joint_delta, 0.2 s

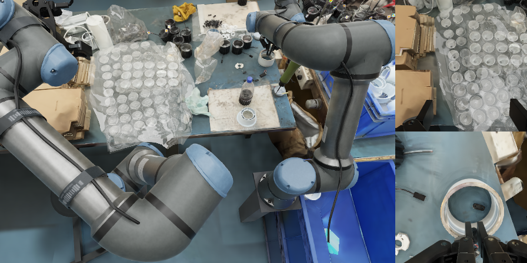R joints -88 -124 -83 -63 90 23, 688 -417 80, 0 -1 -100, -38 -93 1, 8. L joints -44 -53 -110 -85 70 41, 373 363 430, 49 0 -87, 0 -100 0, 88. Camera -194 24 961, 46 -3 -89, -9 -100 -1

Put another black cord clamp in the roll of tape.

R500489491520500500499
